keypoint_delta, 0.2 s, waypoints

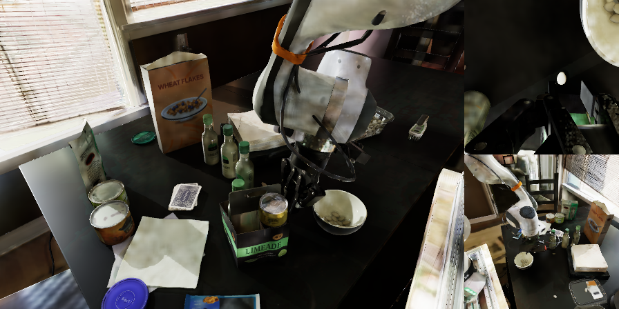R 118 482 458, -22 97 -8, 36 1 -93, 31. Camera 541, -2 59 81, 100 4 0

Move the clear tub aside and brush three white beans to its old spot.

R492514498498500504501499496
